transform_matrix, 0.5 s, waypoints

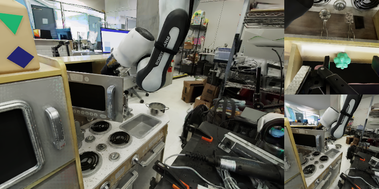R 746 91 293, 69 15 -71, -21 98 0, 70. Camera 202 413 511, 59 -72 -36, -76 -65 5
matrix: -0.693 -0.210 0.689 0.746 -0.149 0.978 0.149 0.091 -0.705 0.001 -0.709 0.293; gripper: 0.070

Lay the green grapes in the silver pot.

matrix: -0.595 -0.257 0.762 0.847 -0.151 0.966 0.208 0.113 -0.790 0.009 -0.613 0.263
